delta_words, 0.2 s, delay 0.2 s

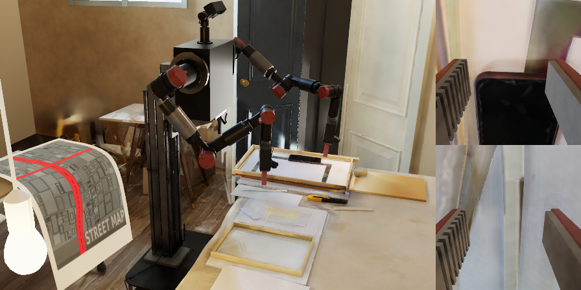R 189 801 1780, -1 100 0, -7 0 -100, 38. L 499 784 2051, -9 100 3, -25 0 -97, 39. Base. Head 0 58. Camera 853, 0 34 94, 100 0 0

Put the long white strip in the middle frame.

R right 1 down 2 tipaway 0 close 6 L right 0 open 1 B500500500
